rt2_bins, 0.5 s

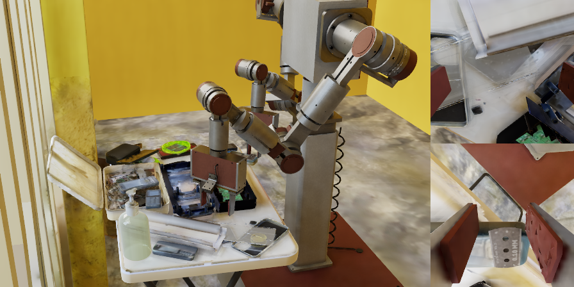R 219 -15 26, 7 8 -99, -71 70 1, 35. L 480 433 100, 2 1 -100, 66 -75 1, 84. Camera 827 1713 882, -24 -88 -41, -97 26 0

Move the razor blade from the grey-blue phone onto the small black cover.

0 128 128 128 128 128 128 205 128 128 128 128 128 128 0
